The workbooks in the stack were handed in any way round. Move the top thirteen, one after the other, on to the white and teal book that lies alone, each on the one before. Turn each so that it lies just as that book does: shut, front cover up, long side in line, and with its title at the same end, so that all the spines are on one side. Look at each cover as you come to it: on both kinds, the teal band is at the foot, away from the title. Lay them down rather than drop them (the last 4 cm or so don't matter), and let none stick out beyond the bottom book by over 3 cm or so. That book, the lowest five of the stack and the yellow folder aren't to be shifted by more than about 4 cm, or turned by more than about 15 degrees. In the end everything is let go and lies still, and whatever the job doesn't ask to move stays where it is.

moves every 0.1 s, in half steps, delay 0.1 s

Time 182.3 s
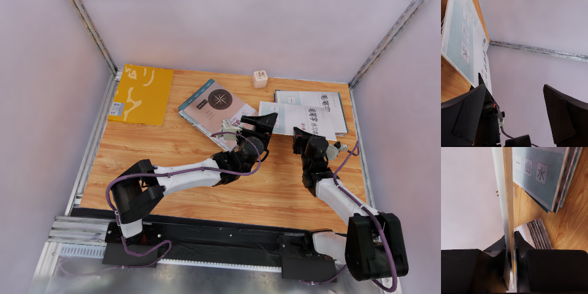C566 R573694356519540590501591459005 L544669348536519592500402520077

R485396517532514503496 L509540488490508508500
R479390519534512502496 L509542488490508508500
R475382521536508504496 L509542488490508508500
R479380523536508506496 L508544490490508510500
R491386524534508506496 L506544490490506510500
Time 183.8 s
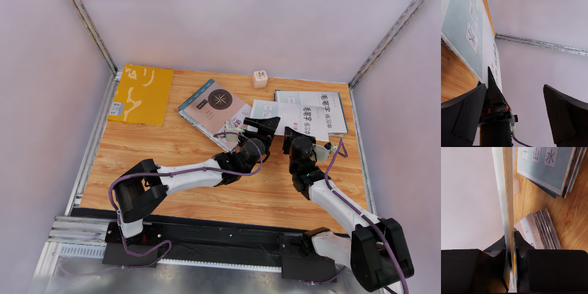C566 R565689354524537590504592461005 L546673347540523589503403524077

R495400524533504511496 L498506500
R495406522530504509496
R497426516526502509496
R498456510518502505496
R500484504508500504496
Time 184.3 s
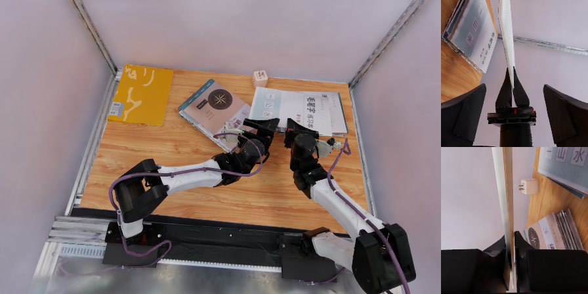C566 R565678357525527593500596472005 L546674346540523589504403524077

hold
R498506502
R498508500
R498510500
R498510500
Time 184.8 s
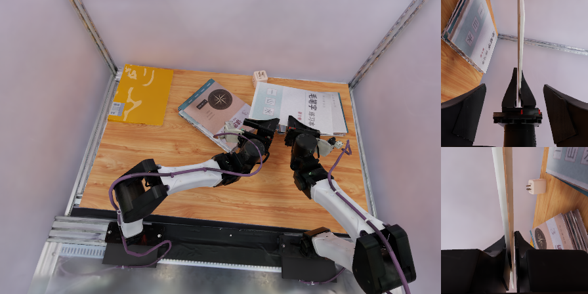C566 R565676358525524594499597475005 L546674346540523589504403524077

R498510500
R498510500
R498510500
R498510500
R498510500
R498508500
R498506498
R500504498
R500504498
R502504498
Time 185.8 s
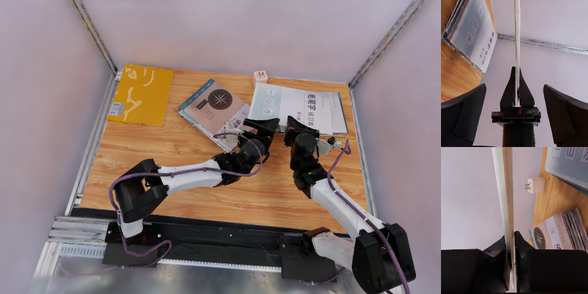C566 R564676358524525594499597475005 L546674346540523589504403524077

R500504498
R502504498
R500504498 L505502522496500498500
R502504498 L510506544492500496500
L515508563494500496500
R502504498 L517498575496498494500
R502504498 L511488564498498494487
L510482546498500494487
L507480524498500494460
